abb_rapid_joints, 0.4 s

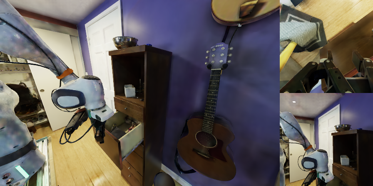R joints -4 -12 -31 -165 -4 154 4, 308 -177 102, 5 7 -100, 54 83 9, 39. Camera 163 -601 489, 69 66 -30, 69 -73 0
MoveAbsJ [-3.9,-12.4,-31.0,-164.7,-4.1,154.2,3.7], vmax, fine, tool0;
g_MoveTo 38.8;

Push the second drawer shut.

MoveAbsJ [10.9,1.9,-37.8,-160.8,35.6,162.6,-37.0], vmax, fine, tool0;
g_MoveTo 39.3;
